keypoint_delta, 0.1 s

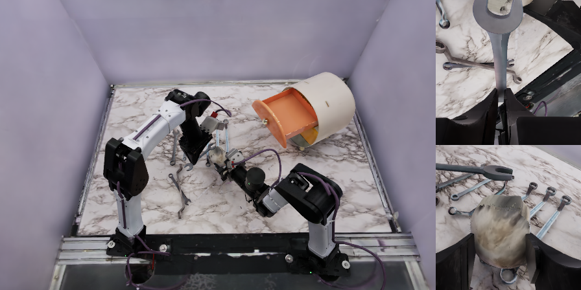R -10 866 470, -64 2 77, 75 -19 64, 54. L -105 811 439, 20 97 -16, 69 -26 -68, 10. Camera 954, -2 85 52, 100 3 0

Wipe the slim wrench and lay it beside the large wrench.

R545487485501507500493513497 L462521522491508535499500515
